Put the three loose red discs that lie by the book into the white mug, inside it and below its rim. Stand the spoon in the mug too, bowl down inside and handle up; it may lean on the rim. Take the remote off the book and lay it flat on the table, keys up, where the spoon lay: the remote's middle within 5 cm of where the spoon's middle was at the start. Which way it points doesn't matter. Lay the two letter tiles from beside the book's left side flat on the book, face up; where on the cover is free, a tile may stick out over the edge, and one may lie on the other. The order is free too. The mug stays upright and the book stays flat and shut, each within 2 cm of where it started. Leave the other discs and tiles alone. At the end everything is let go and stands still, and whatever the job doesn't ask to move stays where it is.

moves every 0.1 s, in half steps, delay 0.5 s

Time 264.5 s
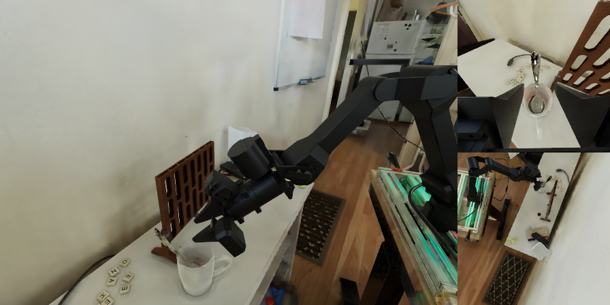C524 R485584338418557492492502600061

R513486510
hold
hold
R496504516498504499500
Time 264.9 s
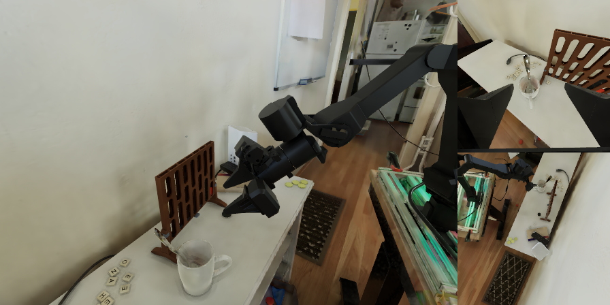C524 R501569347421561498499502600086

R485518556500514496500
R473536610499526491500
R471554664497538488500
R483570708496548485500
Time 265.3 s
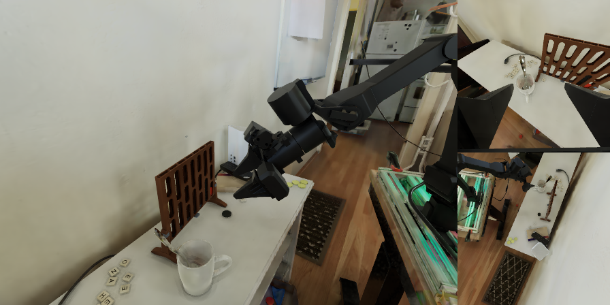C524 R504565349422563500501502600086

R505586739494554482500
R530594750494556484500
R559602745492554483500
R579598723491552485500
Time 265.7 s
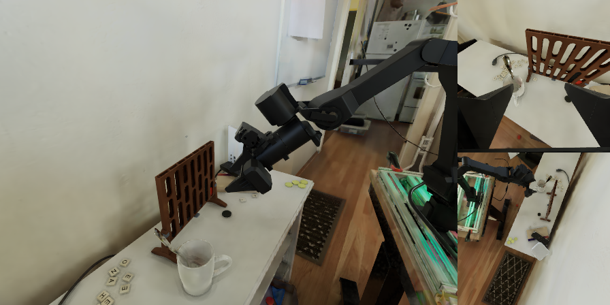C524 R500570364425566509514503599086

R588588686492544488500
R579570636494534493500
R551544580495520496500
R520518530499508497500
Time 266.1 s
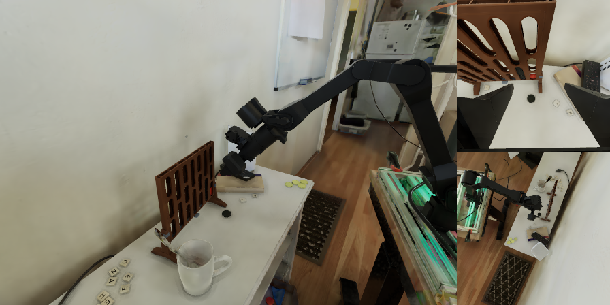C524 R503587412441574531549503587086

R500502504
hold
hold
hold
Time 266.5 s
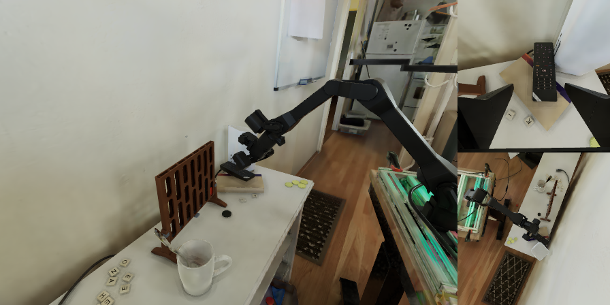C524 R519604446457580542572502569086

hold
hold
R496510505
R491518511
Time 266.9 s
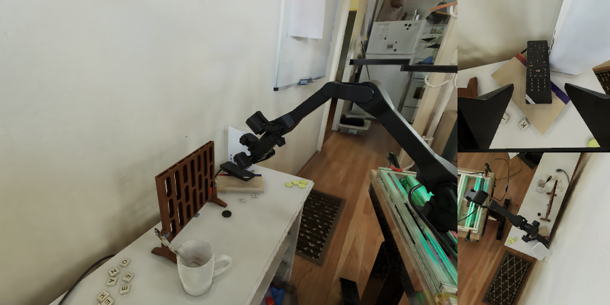C524 R520605448458580542573502568086

R487522514
R489516511
R492518509
R491522511
R491524511
R494526508
R498528506
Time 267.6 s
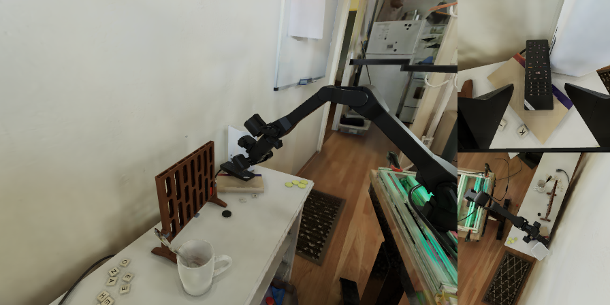C524 R518608450458580542573502568086

R497524503
R497512501500502500460
R499502502500502500460
R500500500500500500472
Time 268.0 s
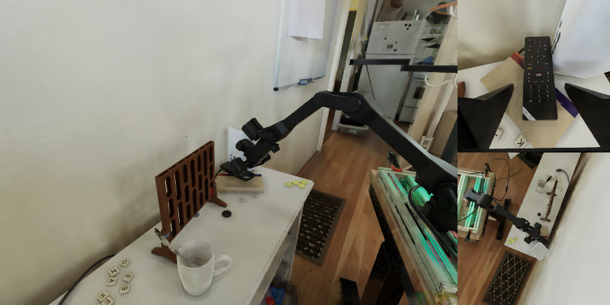C524 R516613452458581542573502568086

R501500498500500500492
R500500500500500500493
R501498503500500500493
R504474495500496500493
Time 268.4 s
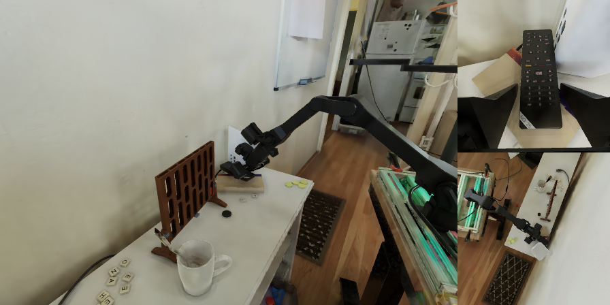C524 R516617452459581542573502568061

R510452491500494500490
R530432471500486500490
R547424455500480500490
R558430444500478500490
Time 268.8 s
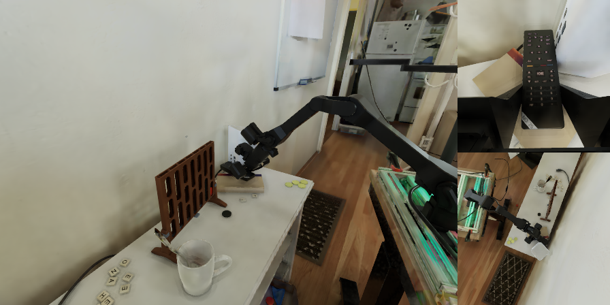C524 R516617452459581542573502568050

R561432443500478500504
R563438440500478500500
R563436438500476500490
R538464462500486500490
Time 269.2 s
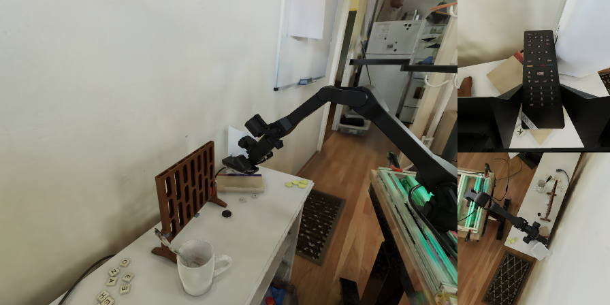C524 R520607448456581540569502572050

R514486488
R500500500500500500504
hold
R500500500500500500490
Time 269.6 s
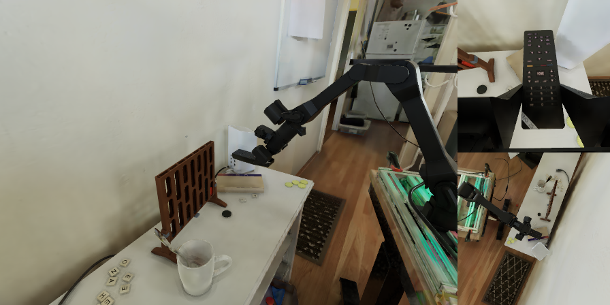C524 R532593437451581532557502582050

hold
R486516477500490500490
R456556414501460498504
R432602334500426496500
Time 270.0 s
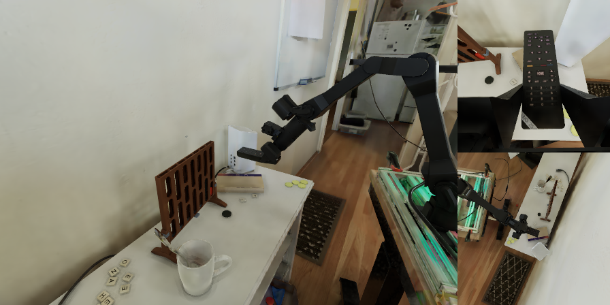C524 R535590434449581530553502584050

R438628273499404497490
R468622258500402500490
R500596287499414502490
R512558359499444502504
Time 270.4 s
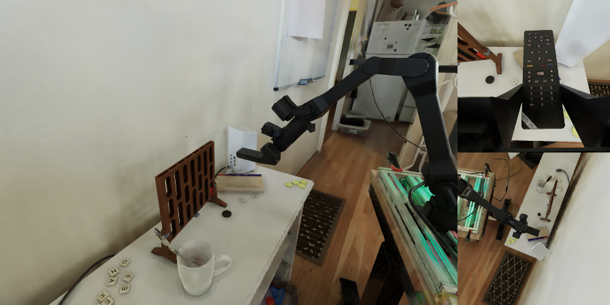C524 R534592431448581528549502587050

R509522443499476502500
R502502490499496502490
hold
hold
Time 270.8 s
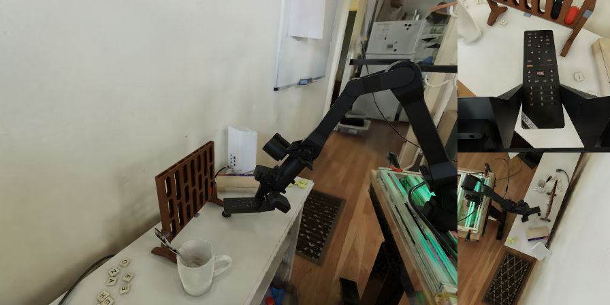C524 R524614387442581492489502599050

R500500500500500500504
hold
R500508500500500500490
R498516499
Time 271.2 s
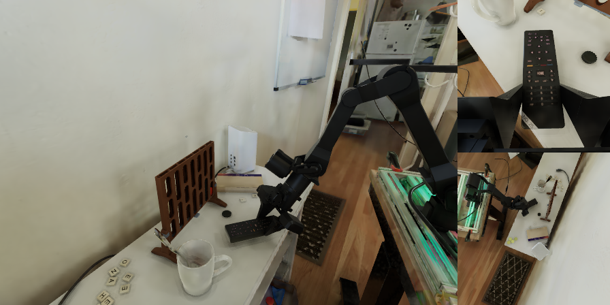C524 R526619375444581482472502596050

R498520499
R500520500500500500504
R499512502500500500538
R499504502500500500537
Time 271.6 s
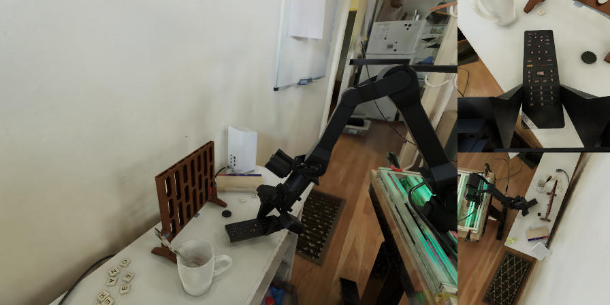C524 R526619375443580482472502596050

R499500502502500501526
R502502501500500500505
R503480499
R503456499
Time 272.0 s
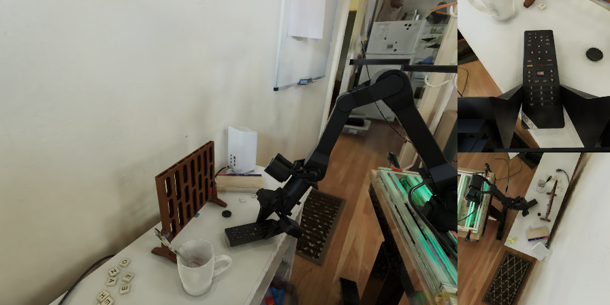C524 R526623375444580482472502596055

R497434516502502496460
R494426534503504493460
R486426557503504493463
R484434567503504493484
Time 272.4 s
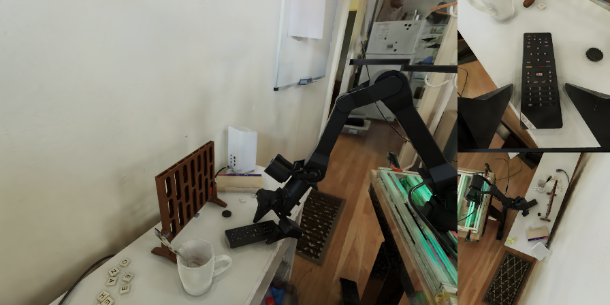C524 R525622375443580482472502596087

R485440572504504491505
R482442573504504491500
R489466545502502494500
R500492515
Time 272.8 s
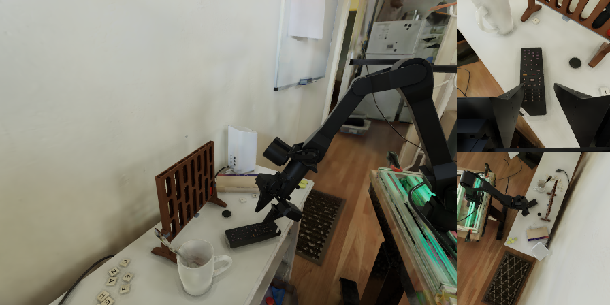C524 R524610380446582483473502596039

R503504499
R501504498
hold
R496508509501500498500
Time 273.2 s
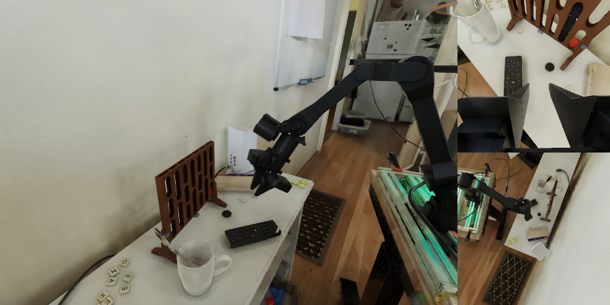C524 R521598393450585487476501597032

R488528538501500492500
R480552572503502488500
R482572592504500484500
R490584594505498483500
R497576579504498484500
